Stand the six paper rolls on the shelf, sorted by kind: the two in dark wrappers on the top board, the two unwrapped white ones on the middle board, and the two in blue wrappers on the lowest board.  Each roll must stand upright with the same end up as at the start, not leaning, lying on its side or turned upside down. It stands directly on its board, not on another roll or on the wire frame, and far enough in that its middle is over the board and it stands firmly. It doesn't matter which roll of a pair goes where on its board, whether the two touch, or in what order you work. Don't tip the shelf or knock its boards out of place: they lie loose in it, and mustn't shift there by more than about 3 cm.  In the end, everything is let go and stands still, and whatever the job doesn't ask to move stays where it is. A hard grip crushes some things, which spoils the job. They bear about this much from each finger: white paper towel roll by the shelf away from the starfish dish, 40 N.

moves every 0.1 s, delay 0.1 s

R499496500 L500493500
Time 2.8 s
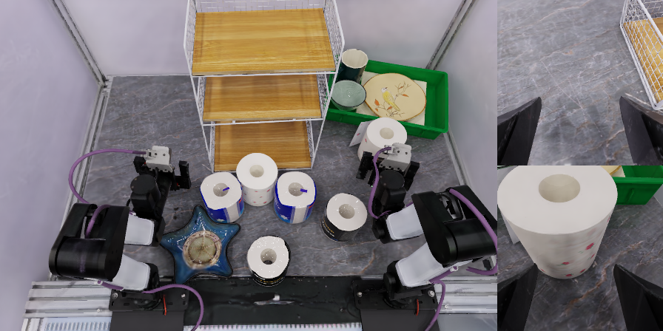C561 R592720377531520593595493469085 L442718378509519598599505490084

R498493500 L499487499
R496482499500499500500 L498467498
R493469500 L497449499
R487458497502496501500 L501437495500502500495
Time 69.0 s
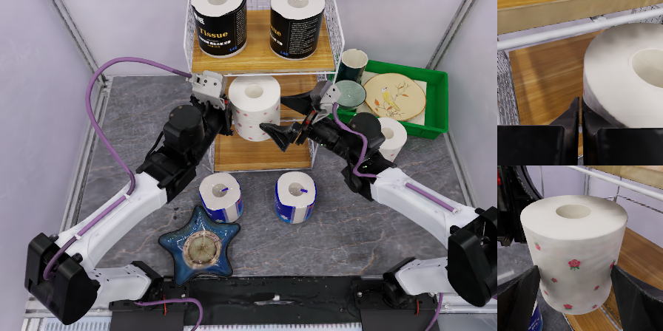C561 R509655373417481552553496584077 L489658383539508592592495461000

R516533528491542496500 L479508475499495504500
R515534529491541495500 L482508472499495504500
R511537530491538494500 L480508472499494504500
R505538535490533494500 L475509473499492504500
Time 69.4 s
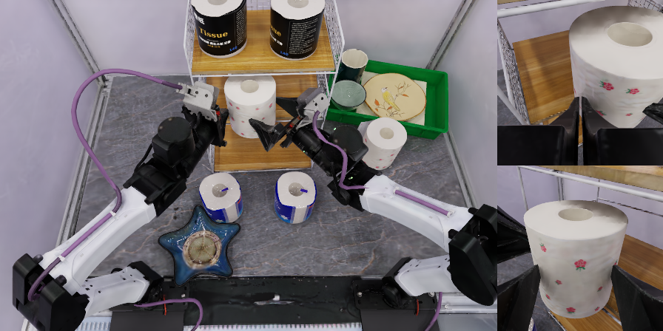C561 R506654374431479569571498570077 L487658375542508590591495458000

R501534539490529494500 L468510475499490504500
R500535545490527493500 L462512476499488504500
R500535548490525492500 L459513475499487505500
R501536545491523491500 L460514478498486505500
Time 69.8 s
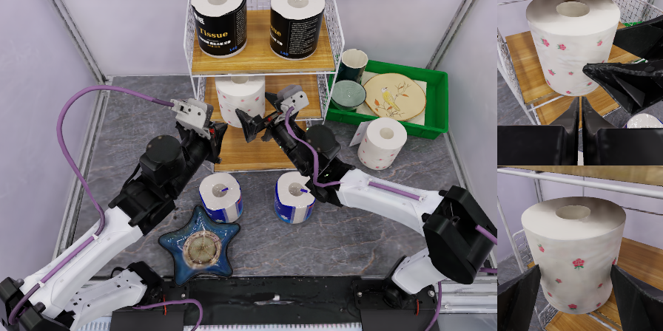C561 R499655382443478579581501558077 L485657364547506588588495453000

R502536541491521491500 L461514482498485505500
R506535528491518491500 L463516490497484505500
R509534518490515491500 L466519496497484506500
R517530500491513491505 L470519503497484506500
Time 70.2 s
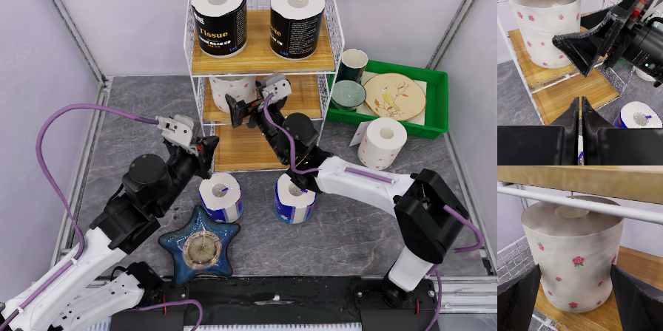C561 R494656390451478584586502551077 L481655355548505587587494452000

R522527486491511491505 L473518506497484506500
R527522474491509491506 L474517508498484506500
R534518466491509491500 L474515509498485505500
R535518473491510490500 L475513509499485505500
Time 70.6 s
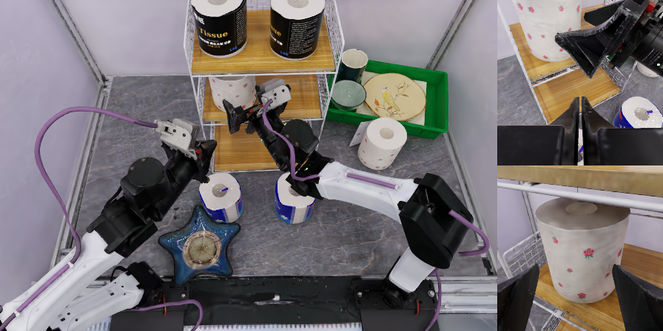C561 R494654384450477584586503552083 L480657354548507588588495452000

R532525483490511489500 L475513509499485504500
R525541497488512486500 L475511509499485504500
R519555506487512484500 L478506509500487503500
R516558510487511483500 L481501508501489502500
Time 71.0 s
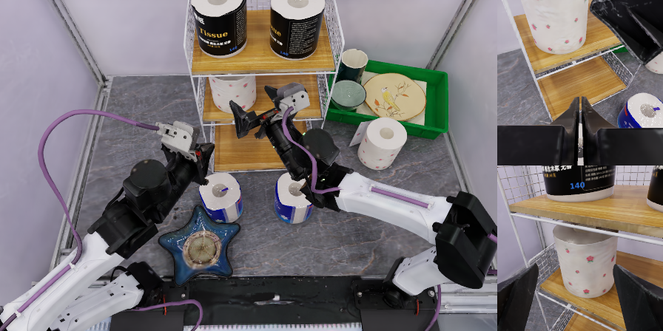C561 R499644376451472583585506552083 L478660354544510589590496456000

R516556510487511484500 L486499506501491502500
R515553509487511485500 L490499505501493501500
R515553509488511485500 L493499503501495501500
R514548509489510486500 L496499502
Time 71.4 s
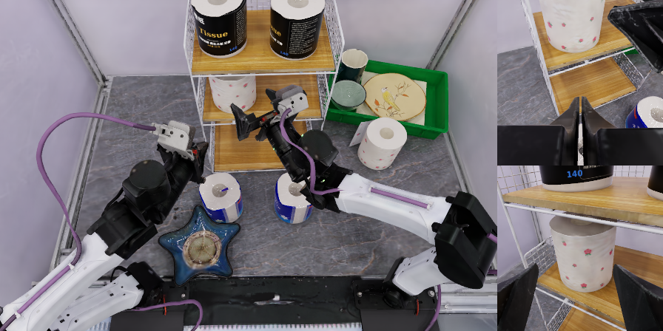C561 R500648376452476584586504550083 L475660356537510592593497463000

R512535507491508489500
R509522505493506493500
R506514504496504495500 L502500500
R504508503497502497500 L502499500
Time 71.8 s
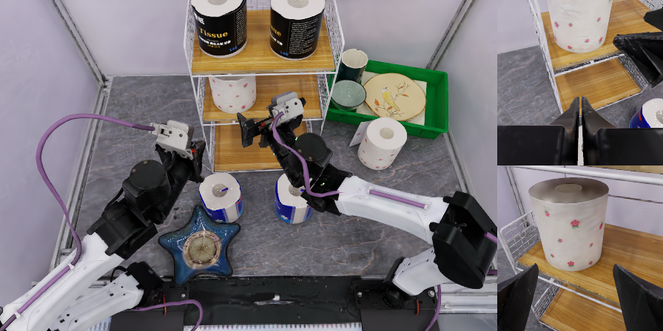C561 R502657378456486589589500545083 L474660356535510593594498465000

R502503501 L502500500
L502499500
R499498499 L502499500
R499496499 L502499500
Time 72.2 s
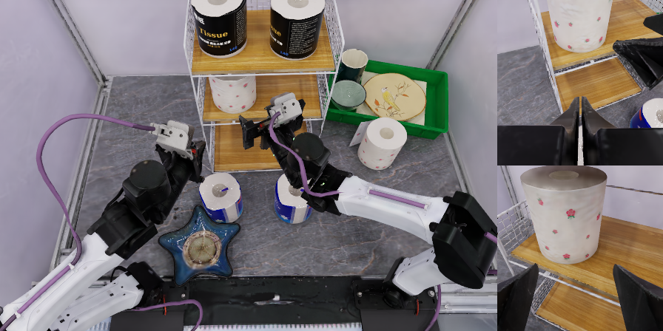C561 R503659378457490590590498543083 L474660356535510593594498465000

R499495499 L502499500
R499496499 L502499500
R499496500
R500496500
R500496500
R500496500
R500496500
R500496500
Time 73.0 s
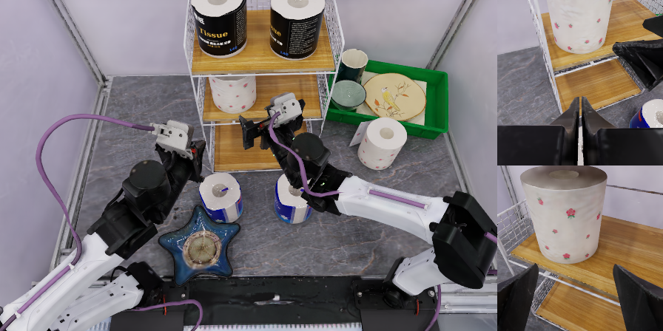C561 R503659378457490590590498543083 L474660356535509593594498465000

R500496500
R503497494501498502500 L503503500
R507499488500497502500 L506507500
R516508476497493500500 L513515499
R522517466494489499500 L520519498500499500500
R530533459489483495500 L530529498500497500500
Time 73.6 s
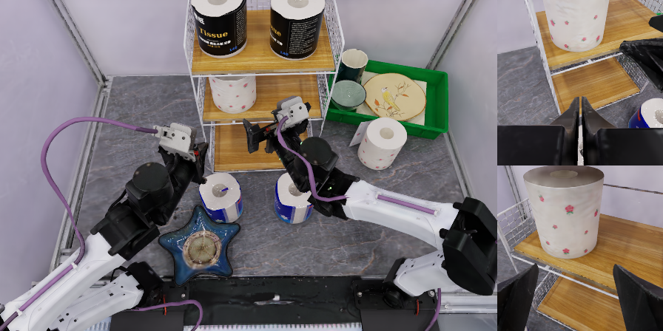C561 R506659374454489588589499546083 L476662356536509593593498464000

R535546457486479491500 L535534500500494499500
R539561462482474486500 L540541502500492498500
R537572465480470482500 L542541503501490496500
R532581465478466478494 L544539505503489493500
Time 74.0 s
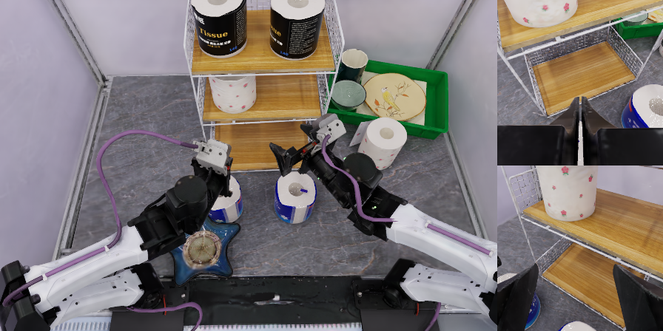C561 R521665363440496580580499560083 L489678355536515592593503463000

R528588462476462476494 L546539505503489491500
R520584456478462476494 L542529505504489489500
R516576452481464478500 L538522504504490488500
R508560453485469483500 L528509504504491488500
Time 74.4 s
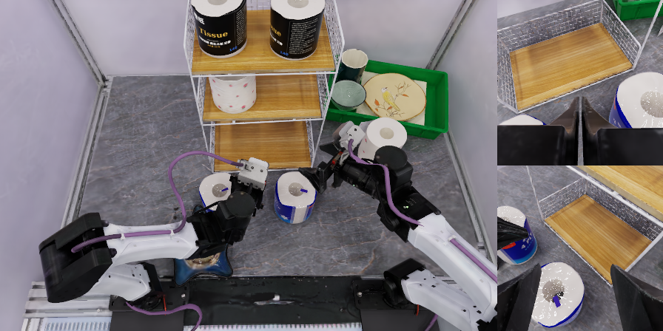C561 R534683357424521562563497578077 L504698356530518594594507468000

R506545459489475488500 L522498504504493487500
R503532471492484492500 L515486504504494488500
R501524480494489495500 L510482503503496489500
R500518487495493496500 L507485501502497492500
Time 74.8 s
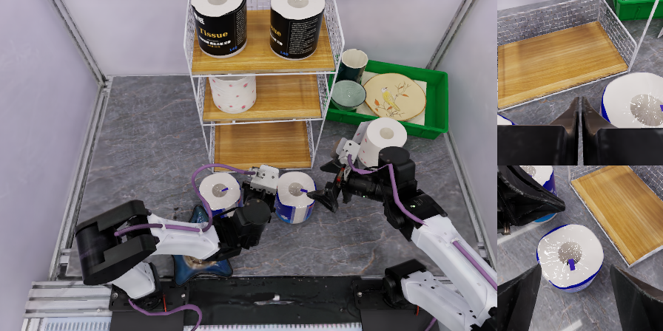C561 R536692348416533543545498589077 L510703357527514595596504473000

R501515491495496497500 L505488500501498494500
R501515493495497497500 L505490500501498495500
R502514495495498497500 L505491499501498496500
R501512496496498498500 L505492499501499497500
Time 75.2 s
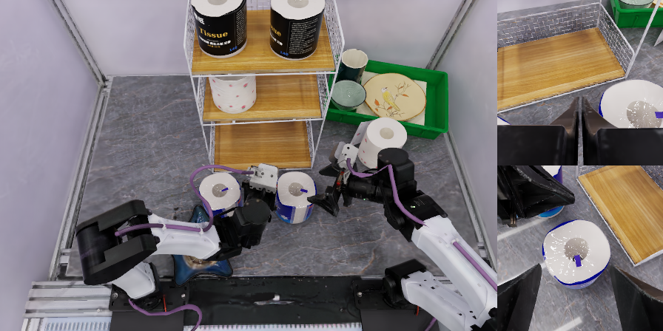C561 R536694346415535540542498591077 L510701357526512596597500474000

R501510497496499498500 L503496499
R501507498
R500503500
R500500501
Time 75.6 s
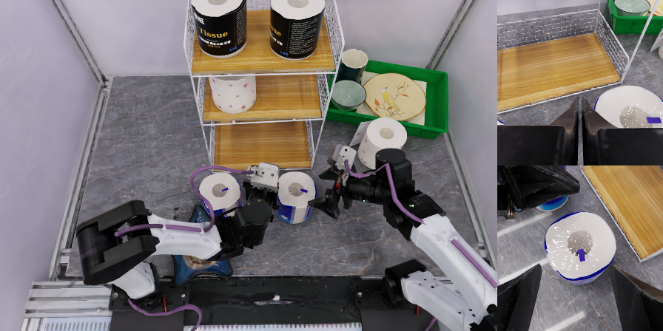C561 R536696345415538537541501591077 L511699357525510596597498475000

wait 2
R500498501
R500498501
R500498501
R500498500
R500498500
R500498500
R499502501 L500505500
R499507501 L500509501
R499518502 L500520501
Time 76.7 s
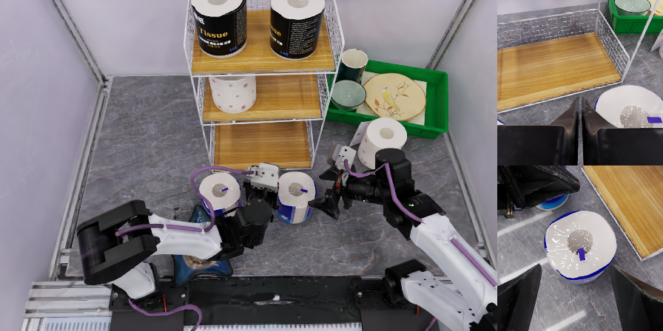C561 R537697345415538537541501591077 L511700357525511596597498475000

R499528503 L499528501
R498537504 L497539501
R497539507503500501500 L496545502
R495534509505500502500 L498541503
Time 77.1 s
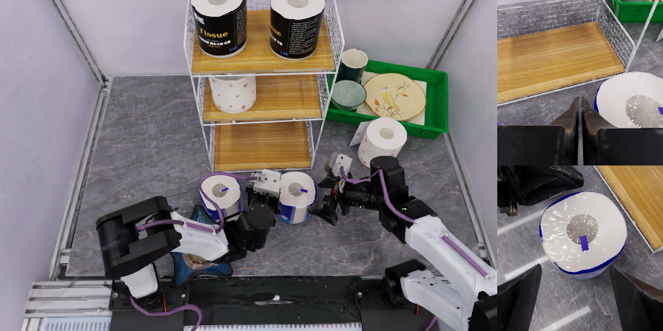C561 R537708344416541535541505591077 L512710357525512596597500475000

R493528512507500503500 L500534504501500496500
R490515514509500503500 L503520505501500495500
R487506515509500503500 L506511505502500494500
R485496515509500503500 L510501504501501494500
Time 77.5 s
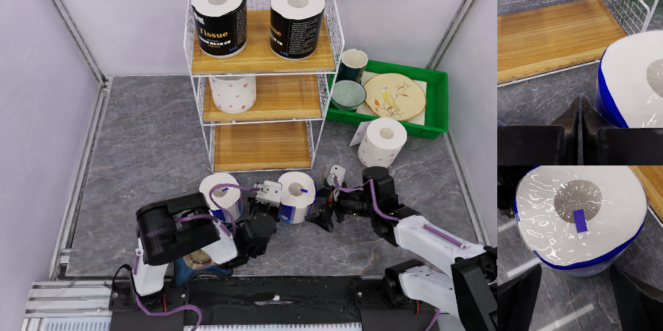C561 R537721345416542534541506591077 L512723357524513596597502475000

R484492513508500503500 L515496504501502494500
R486490508505500503500 L518491502501503494500
R486488504504499504500 L520490500500505494500
R486481502503498505500 L519487499500506494500
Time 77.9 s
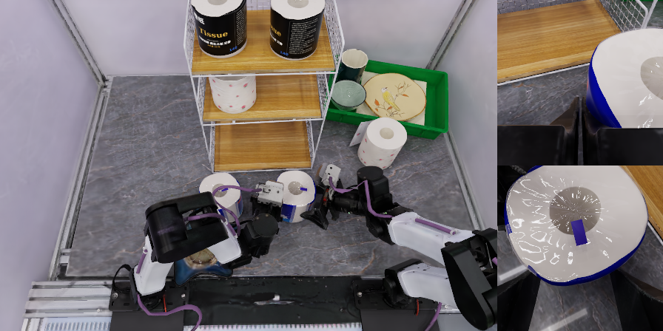C561 R534722347416541536541503591077 L514723358524512596597500476000

R485476501503497505500 L521481497500507494500
R485469498503498505500 L518475494500506493500
R484462496503500505500 L516468490500506492500
R481460489503502505500 L510465481500506491500
